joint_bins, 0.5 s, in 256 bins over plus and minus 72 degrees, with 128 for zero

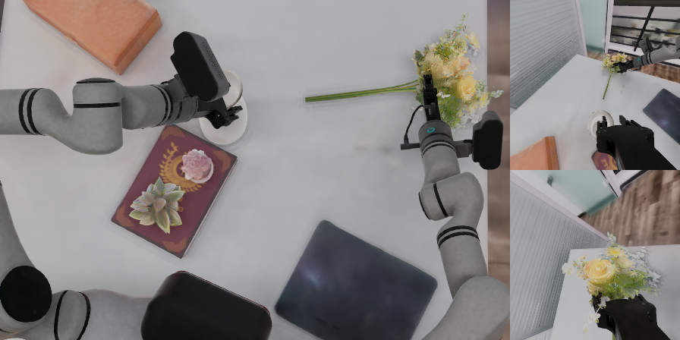R joints 60 83 -156 -50 65 16 110, 607 -212 87, 70 18 -69, -57 -43 -70, 63. L joints -59 -59 110 111 100 77 -209, 402 111 275, 45 -31 -84, -64 -76 -6, 39. Camera 133 -51 1344, 16 7 -98, 39 -92 0

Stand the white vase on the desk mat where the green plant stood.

119 115 140 99 102 142 149 255 134 124 132 132 136 124 126 149
